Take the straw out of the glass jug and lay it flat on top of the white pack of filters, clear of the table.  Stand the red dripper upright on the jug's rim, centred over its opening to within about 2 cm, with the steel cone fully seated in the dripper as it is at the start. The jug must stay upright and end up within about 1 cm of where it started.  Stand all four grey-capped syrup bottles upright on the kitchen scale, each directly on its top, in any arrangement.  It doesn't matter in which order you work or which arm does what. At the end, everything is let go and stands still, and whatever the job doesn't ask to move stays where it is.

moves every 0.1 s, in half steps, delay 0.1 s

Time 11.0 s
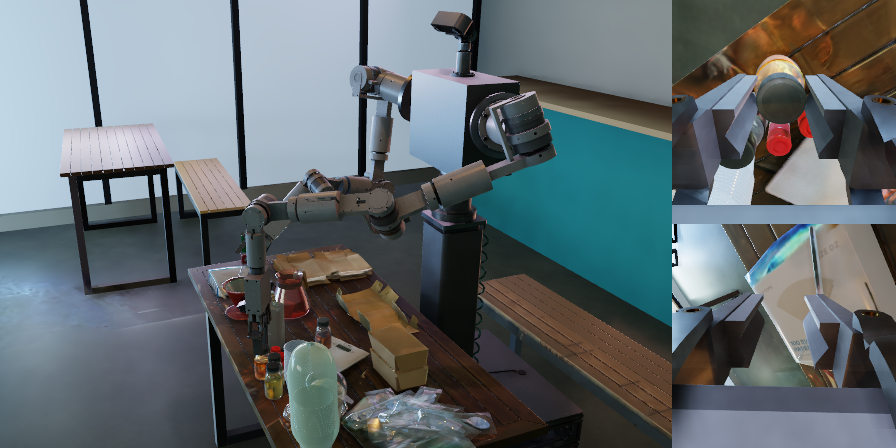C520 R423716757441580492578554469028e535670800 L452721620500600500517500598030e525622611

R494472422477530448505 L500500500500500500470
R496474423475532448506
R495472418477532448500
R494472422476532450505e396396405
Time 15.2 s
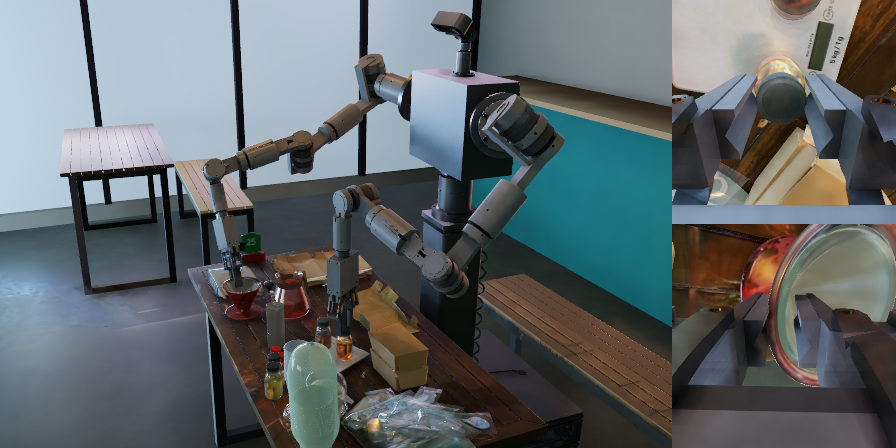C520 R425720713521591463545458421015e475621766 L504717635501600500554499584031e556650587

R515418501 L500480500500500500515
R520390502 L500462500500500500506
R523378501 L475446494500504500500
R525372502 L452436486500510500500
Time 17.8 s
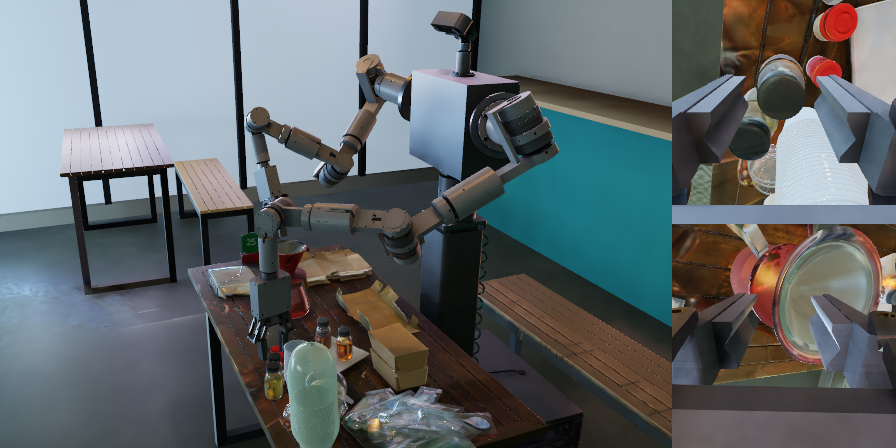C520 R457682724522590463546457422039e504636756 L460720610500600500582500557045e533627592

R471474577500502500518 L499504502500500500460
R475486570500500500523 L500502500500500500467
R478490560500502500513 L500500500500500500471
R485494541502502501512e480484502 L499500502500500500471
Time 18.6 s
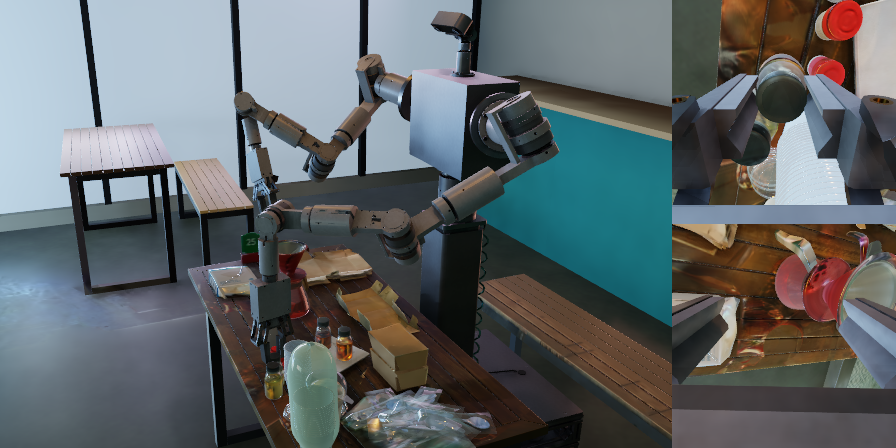C520 R449676744521591464545458421073e493630758 L460721610500600500582500557030e533628593

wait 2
L499478502
L499458504
L496422505
L494392504
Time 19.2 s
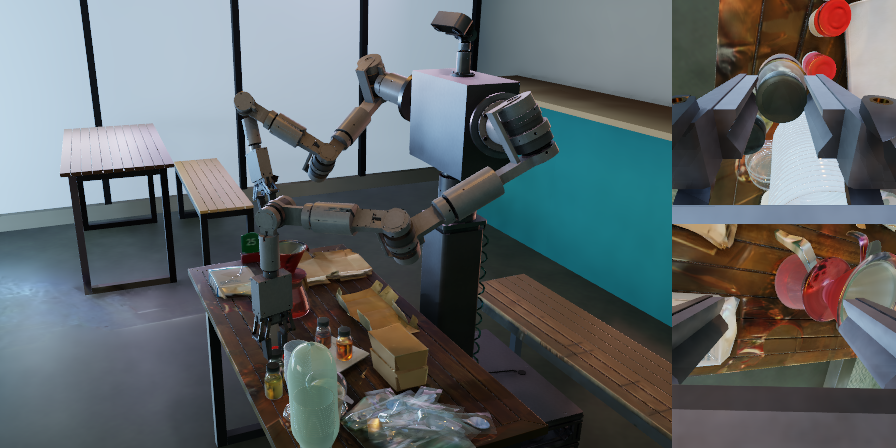C520 R449675744521591464545458421073e493630758 L461716610502600499582499557030e532627592

L496410537501490503490
L499434569499478502490
L537480581500468500490
L576520584502460501490
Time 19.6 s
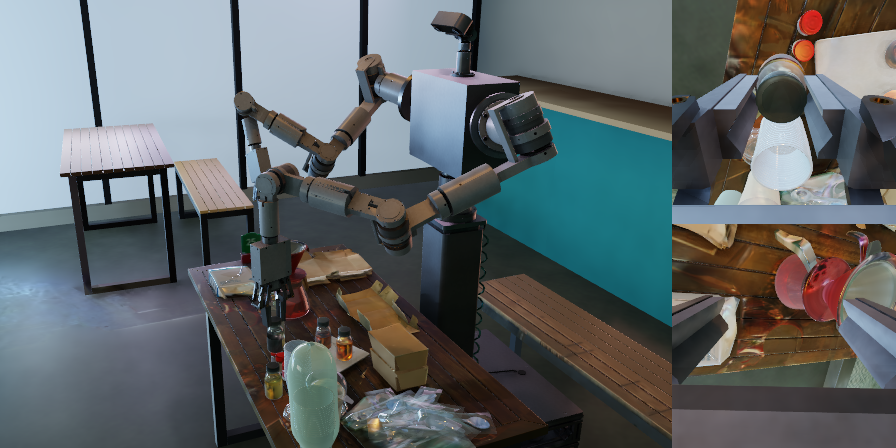C520 R449675744521591464545458421073e493630758 L461699620500600500574500567030e531623592

L586542566500466500490
L585554549501470498490
L548558528500484500490
L517564506
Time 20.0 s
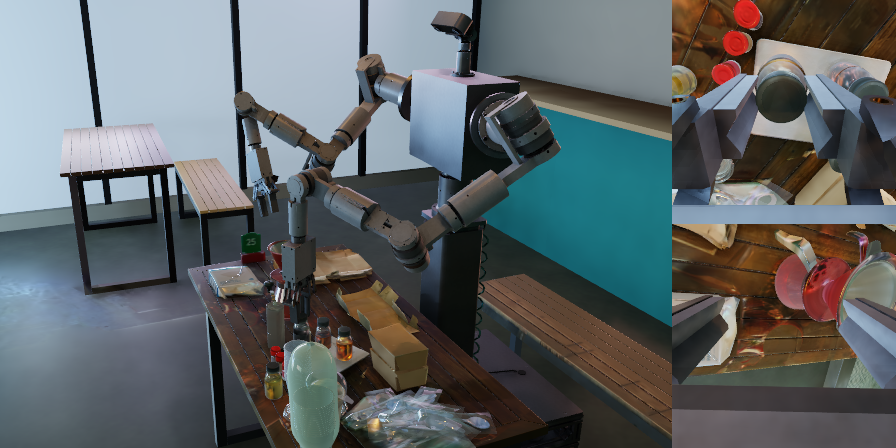C520 R449675744521591464545458421073e493630758 L477708633500600500555500584030e538635593

L504546501
L502530501
L500514500
hold
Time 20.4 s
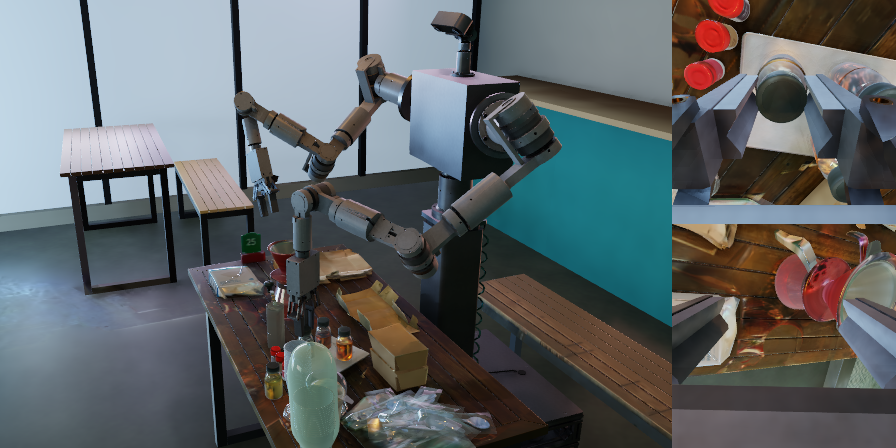C520 R449675744521591464545458421073e493630758 L479716634500600500554500584030e541639594

hold
hold
L500500500500500500517
L500498500500500500517
L500476500500500500516
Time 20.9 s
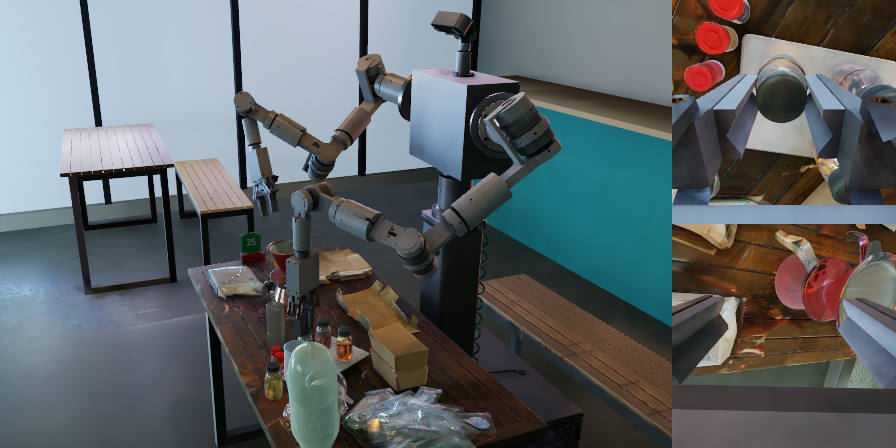C520 R449675744521591464545458421073e493630758 L478716634500600500554500584035e541639594

L500458500500500500506
L469448492501492498500
L434440483501484498500
L421464453500474500500
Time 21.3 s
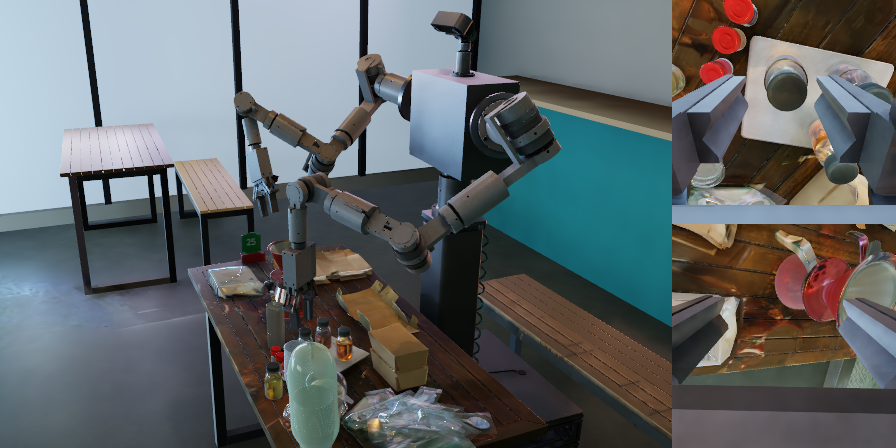C520 R449675744521591464545458421073e493630758 L475708632501600500551500586045e537635594

L415494426499468502500
L447506403502470501500
L479506384500470500500
L494510395500474500500
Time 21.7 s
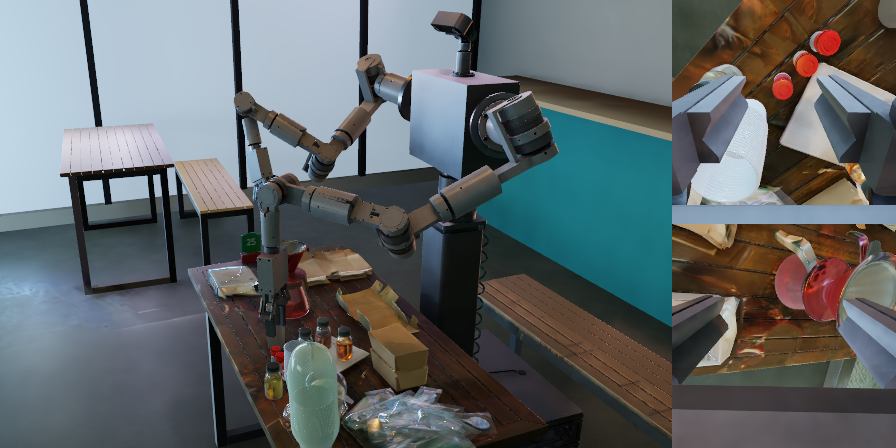C520 R449675744521591464545458421073e493630758 L462707615501600500531500595045e532627594

L498512415500480500500
L500516448500488500500
L500520473500494500500
L499514489
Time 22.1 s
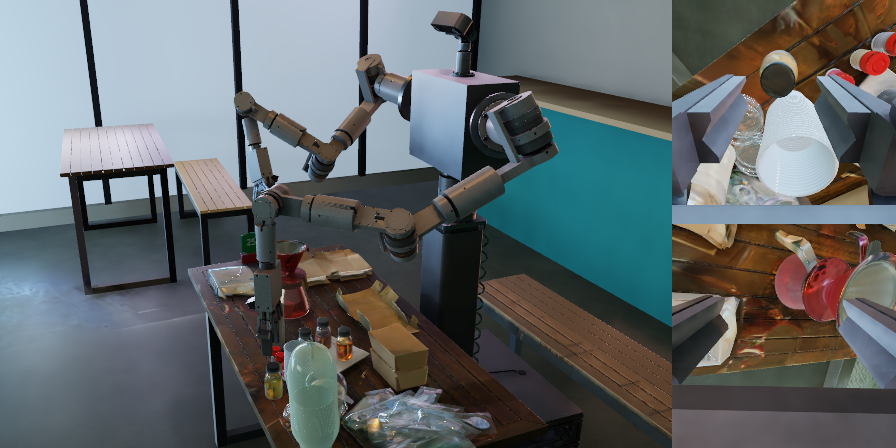C520 R449675744521591464545458421073e493630758 L460709599500600500518500598045e534625587

hold
hold
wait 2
L504516499
L506536500
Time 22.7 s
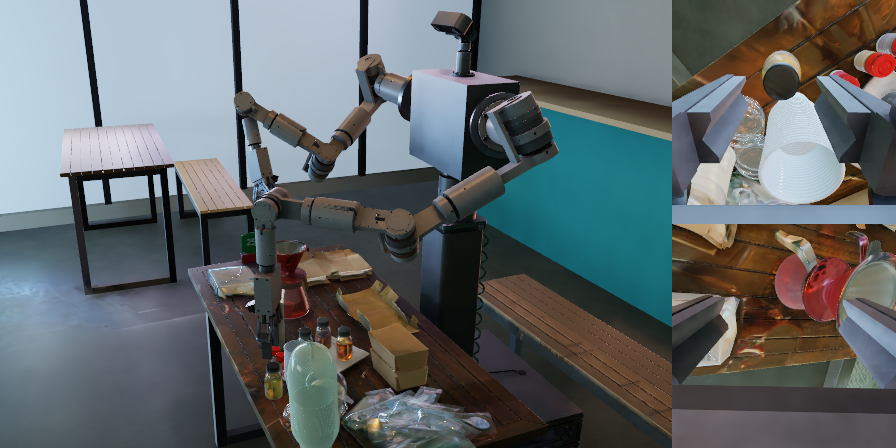C520 R449675744521591464545458421073e493630758 L460711598500600500518500598045e534626587

L506546500
L504546499
L503536499
L500526500
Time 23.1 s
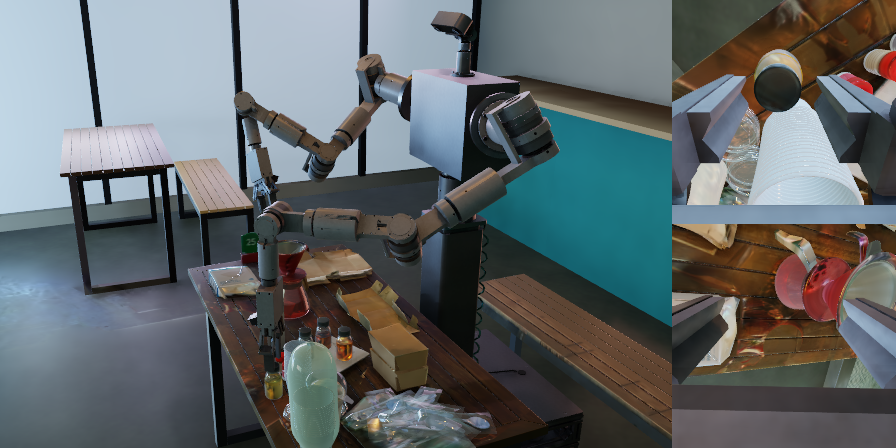C520 R449675744521591464545458421073e493630758 L461719599500600501517499598045e535629588

L500514500500500500460
L500504500500500500460
L500500500500500500467
L500500500500500500473
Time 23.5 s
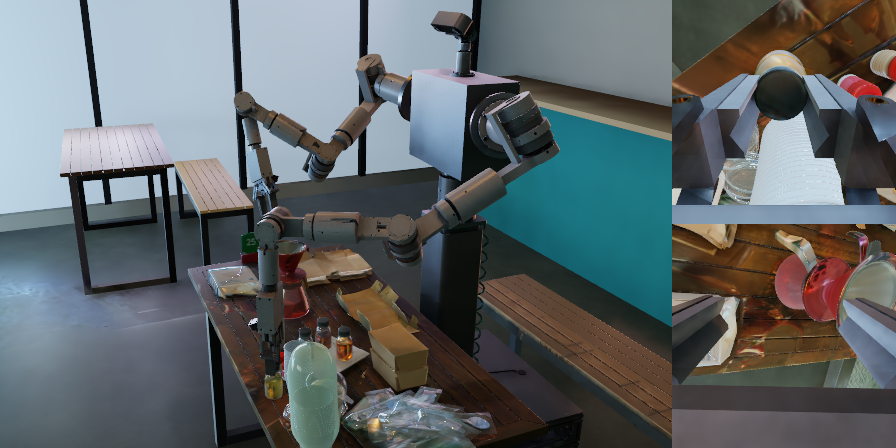C520 R449675744521591464545458421073e493630758 L461722599500600501518499598027e535630589

L500500500500500500473
L500500500500500500473
L498480499
L498458499
L494422500
L490394497
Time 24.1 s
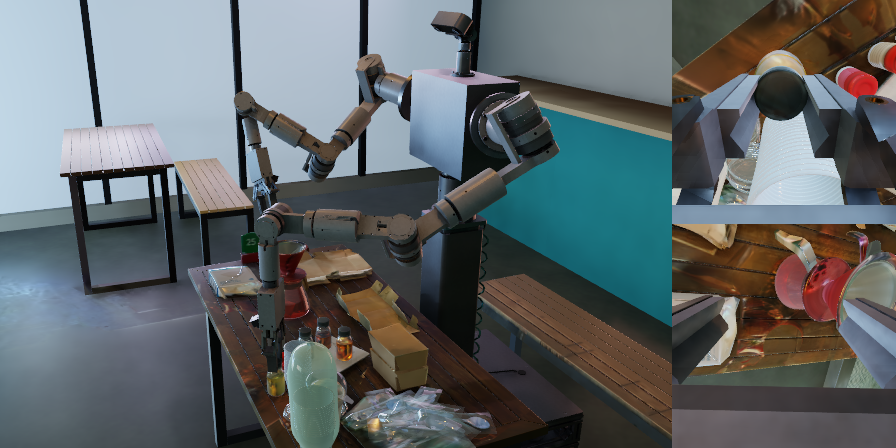C520 R449675744521591464545458421073e493630758 L462717598502600500518500598027e535628588

L489402526499498502490
L488416557
L500456590500496500490
L512492613500494500490
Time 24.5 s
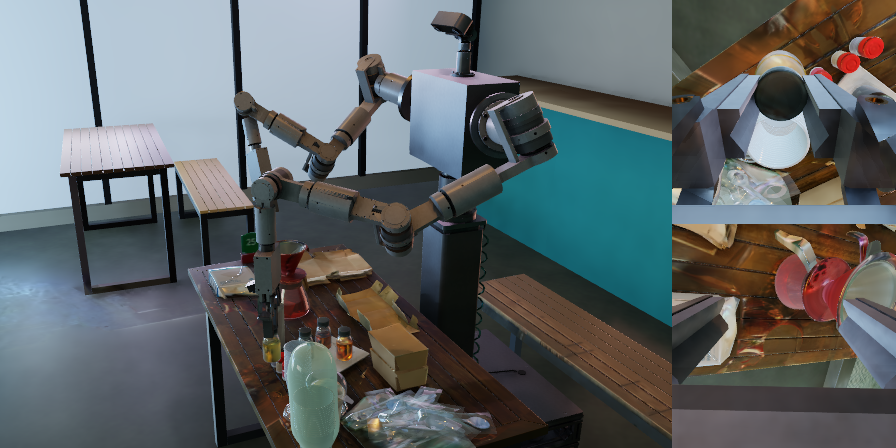C520 R449675744521591464545458421073e493630758 L460698606500600500515500599027e532624588

L559506582500496500490
L606510543500496500490
L624516513498496499490
L626520499499494497490
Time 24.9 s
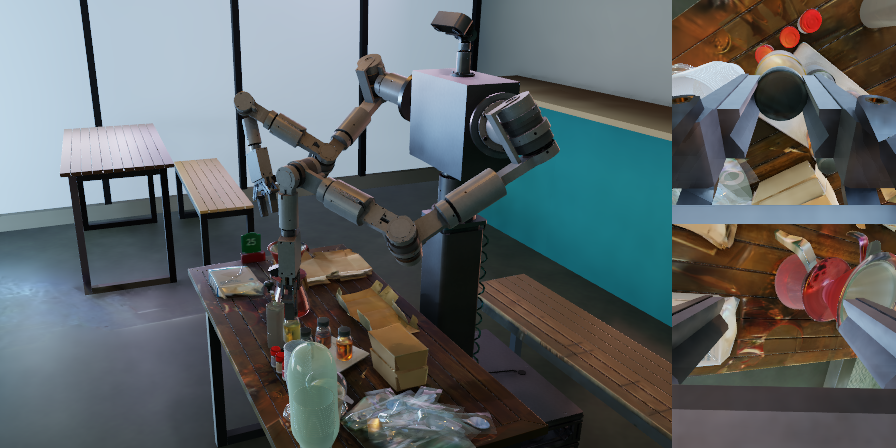C520 R449675744521591464545458421073e493630758 L475698622500600500511500599027e537632590

L591548498
L559576498
L528572499
L509566499
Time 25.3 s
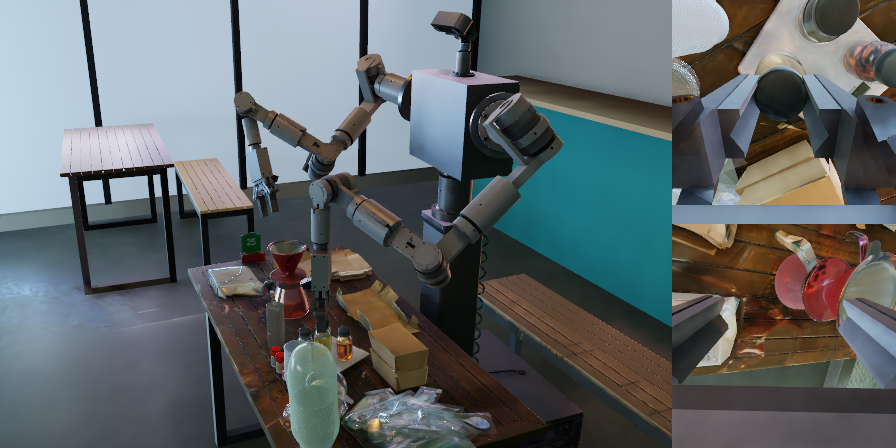C520 R449675744521591464545458421073e493630758 L492709622501600500509500600027e550644584

L503550499
L500530500
L501514498
hold
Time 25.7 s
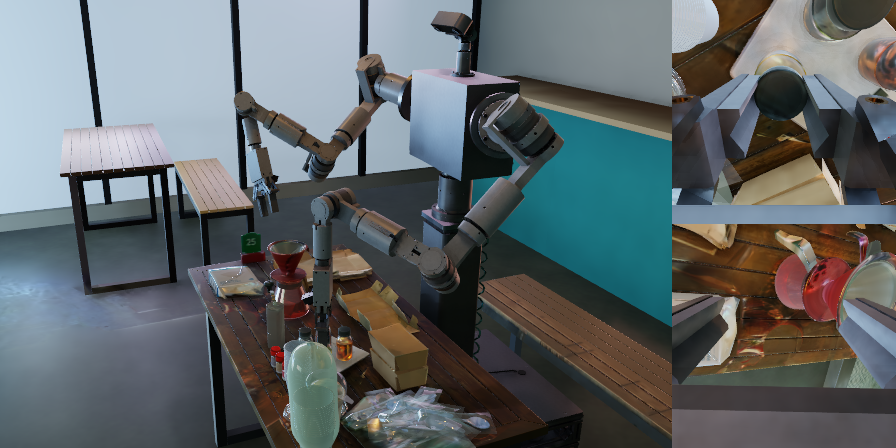C520 R449675744521591464545458421073e493630758 L492717622500600500509500600027e553647584

hold
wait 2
L500498500500500500519
L500498500500500500519
L500476500500500500519
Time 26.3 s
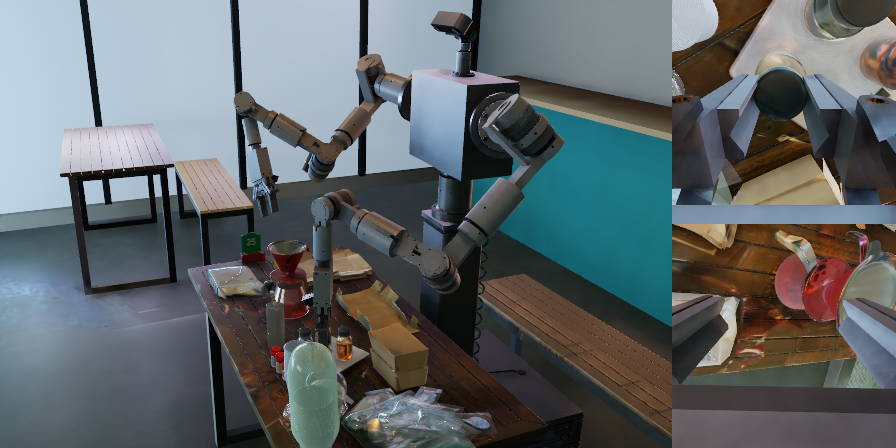C520 R449675744521591464545458421073e493630758 L492717621500600500509500600034e553647584

L501452498500500500507
L516420482500500500513
L529394468500500500512
L532410460500500500520
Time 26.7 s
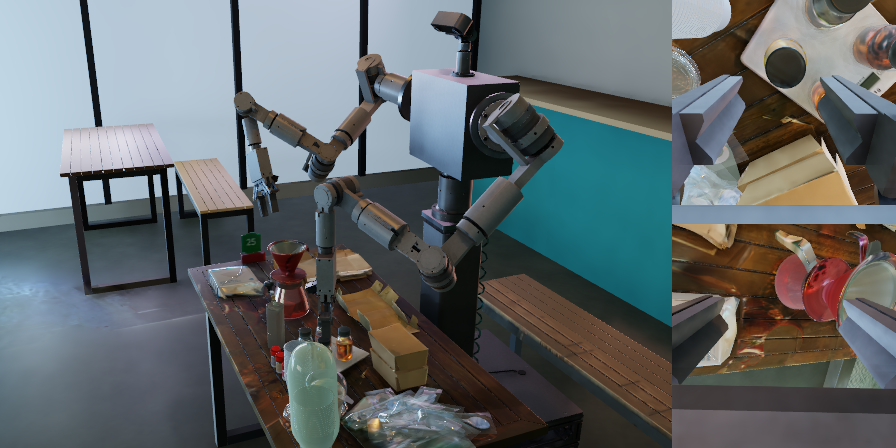C520 R449675744521591464545458421073e493630758 L495705619501600499509501600052e552645582

L532432460500500500514
L524454472500498500514
L516470482500500500507
L509486492
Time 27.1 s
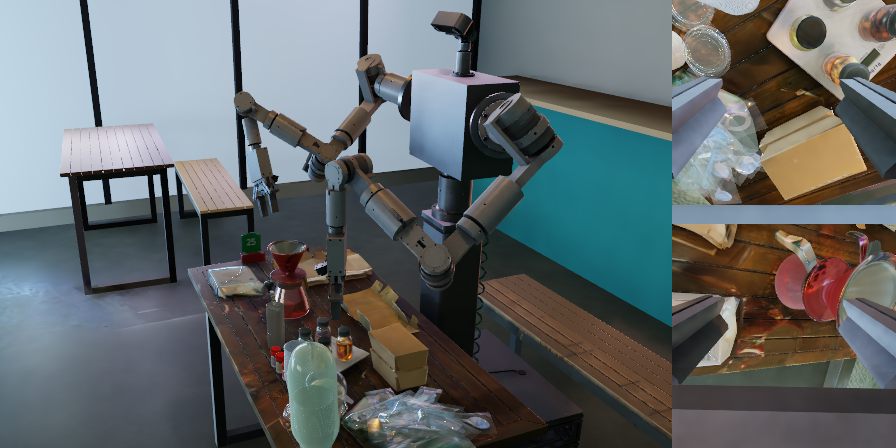C520 R449675744521591464545458421073e493630758 L501692612501600499509500600071e552641576

hold
hold
hold
hold
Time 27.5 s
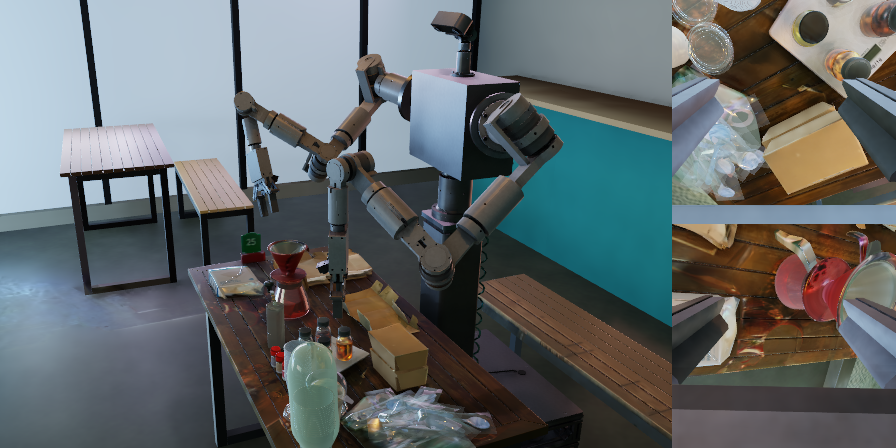C520 R449675744521591464545458421073e493630758 L501691612501600499509500600072e552641575

hold
hold
hold
hold
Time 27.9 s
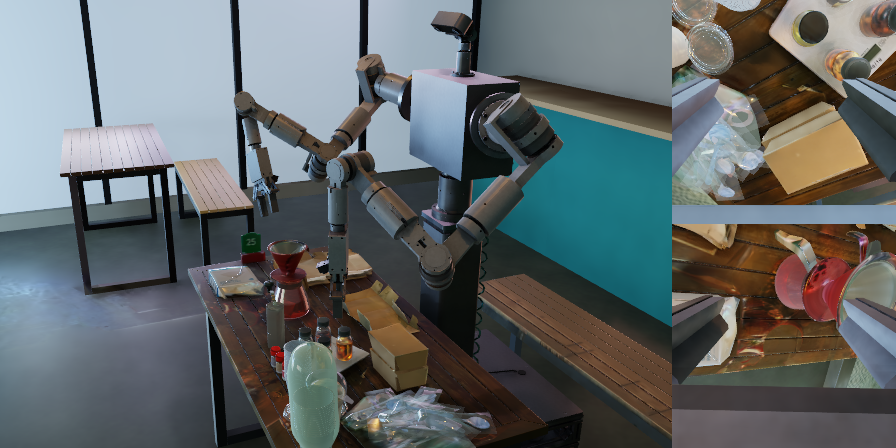C520 R449675744521591464545458421073e493630758 L501691612501600499509500600072e552641575

hold
hold
hold
hold
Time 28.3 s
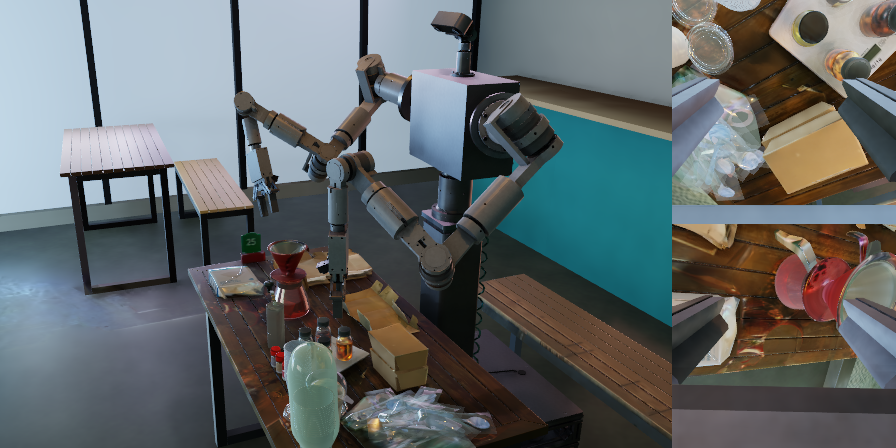C520 R449675744521591464545458421073e493630758 L501691612501600499509500600072e552641575

hold
hold
hold
hold
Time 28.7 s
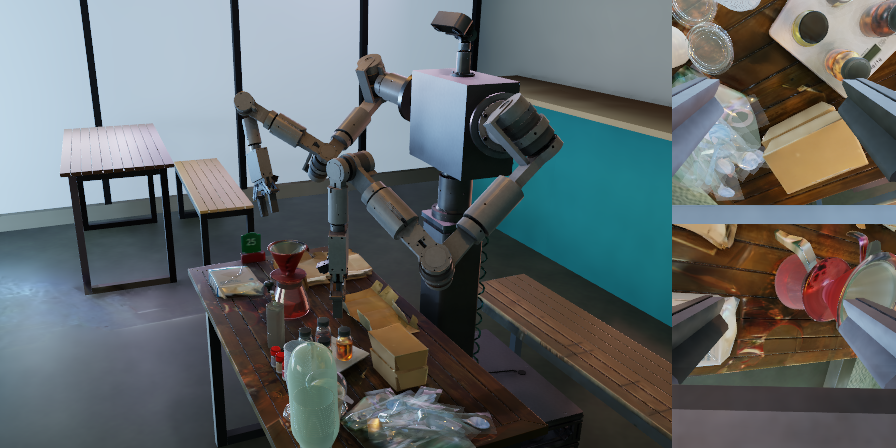C520 R449675744521591464545458421073e493630758 L501691612501600499509500600072e552641575

done
